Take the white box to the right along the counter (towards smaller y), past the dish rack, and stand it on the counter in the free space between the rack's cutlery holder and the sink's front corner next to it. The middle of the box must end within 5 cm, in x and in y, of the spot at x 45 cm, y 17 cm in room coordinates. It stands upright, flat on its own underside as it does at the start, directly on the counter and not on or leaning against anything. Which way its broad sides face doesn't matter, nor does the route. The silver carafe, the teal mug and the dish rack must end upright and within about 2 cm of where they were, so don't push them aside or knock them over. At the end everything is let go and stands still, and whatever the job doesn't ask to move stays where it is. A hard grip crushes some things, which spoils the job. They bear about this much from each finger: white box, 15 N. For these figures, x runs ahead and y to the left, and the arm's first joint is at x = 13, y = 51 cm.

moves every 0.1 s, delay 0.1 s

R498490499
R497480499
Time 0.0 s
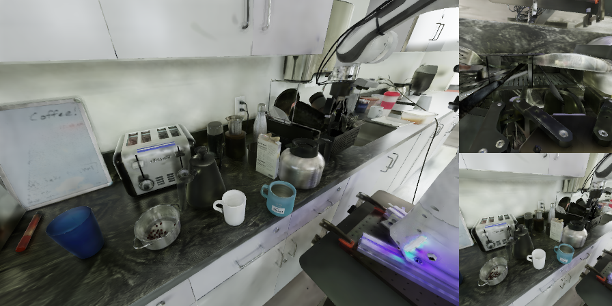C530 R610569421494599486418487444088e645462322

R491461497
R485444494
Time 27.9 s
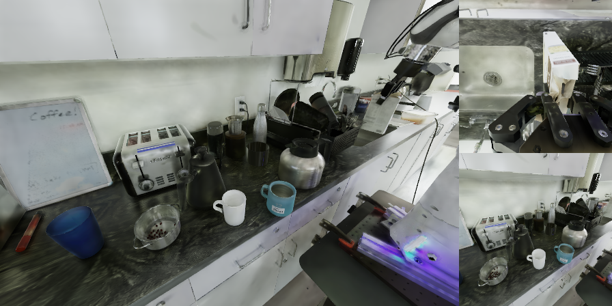C530 R671551440486596524414500449025e663466308

R502538501
R500539501
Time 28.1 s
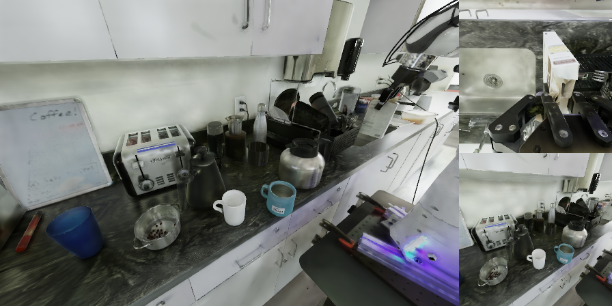C530 R672559440487596524414501449025e662466310

R499536502
R497536503
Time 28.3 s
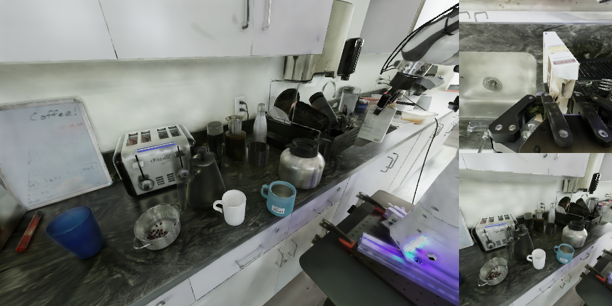C530 R673564440488596524414502449025e661466312

R497532502
R497528502
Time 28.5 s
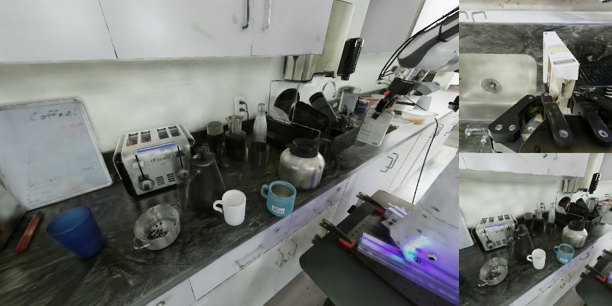C530 R673569440488596524414502449025e661465315

R498523502
R498519502
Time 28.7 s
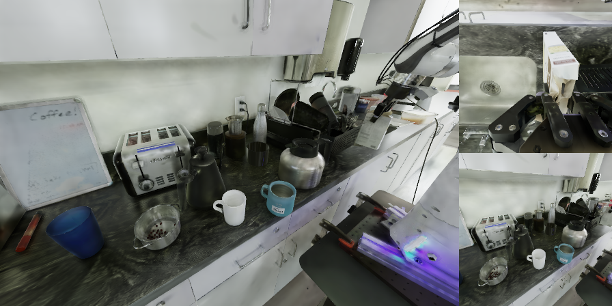C530 R673573440488596524414502449025e660465317

R498516501
R497512501
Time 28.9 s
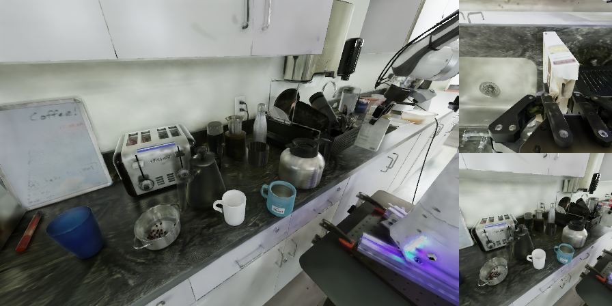C530 R673575440488596524414502449025e660465319

R497511501
R497511501
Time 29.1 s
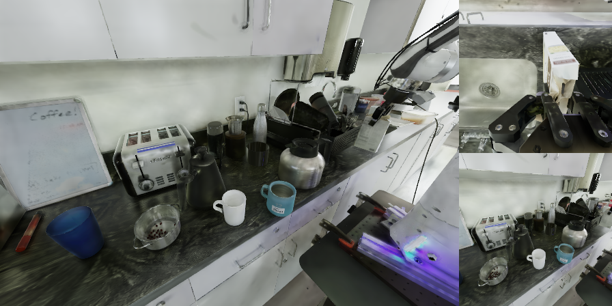C530 R673577441488596524414502449025e659464320

R497512500
R497513500
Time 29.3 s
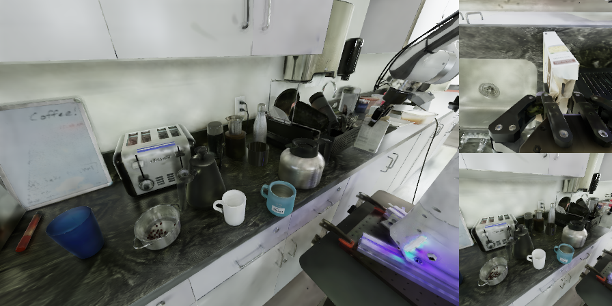C530 R673578441488596524414502449025e659464321

R497511500
R497508500
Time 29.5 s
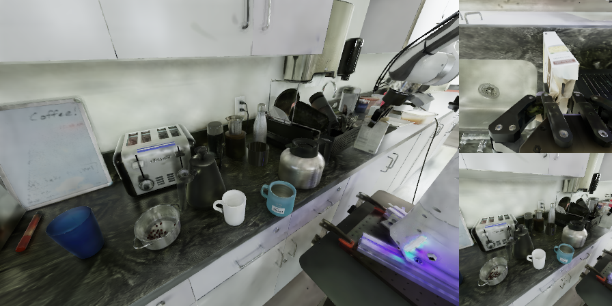C530 R673579441488596524414502449025e659464322

R497506500
R497504501
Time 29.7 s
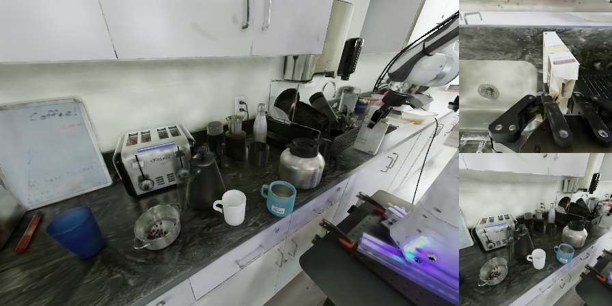C530 R673580441488596524414502449025e659464322

R497504500
R497504500
